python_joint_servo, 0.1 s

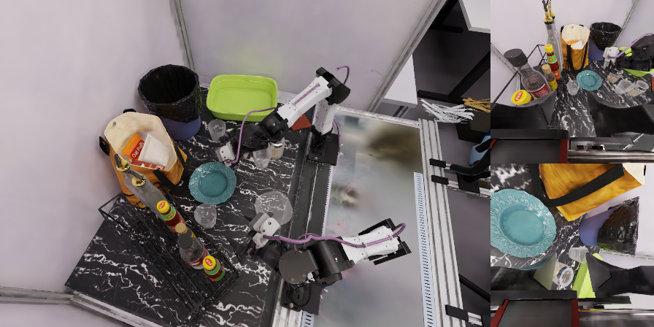R joints 48 98 74 -13 33 -32, 379 -42 192, 86 13 -50, 49 -51 70, 65. L joints 33 32 54 -31 58 8, 213 281 344, 91 -41 -9, -41 -91 1, 69. Camera 142 451 972, 15 -49 -86, -96 -28 0
right.servo_j([0.840, 1.704, 1.285, -0.234, 0.582, -0.551])
right.gripper.move(0.065)
left.servo_j([0.583, 0.560, 0.937, -0.547, 1.006, 0.137])
left.gripper.move(0.069)

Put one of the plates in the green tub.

right.servo_j([0.948, 1.803, 1.213, -0.208, 0.704, -0.587])
left.gripper.move(0.070)
